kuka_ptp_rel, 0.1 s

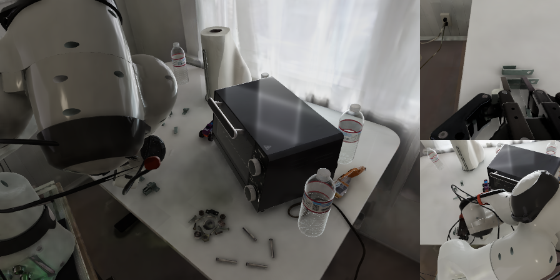R joints -59 56 58 -162 32 172 34, 222 252 25, -25 78 -57, 95 30 0, 21. Camera 190 -541 647, 35 70 -62, 86 -51 -9

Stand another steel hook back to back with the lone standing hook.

PTP_REL {A1 0.49, A2 0.55, A3 -0.08, A4 0.12, A5 0.18, A6 0.62, A7 -0.09}
GRIP(0.3)
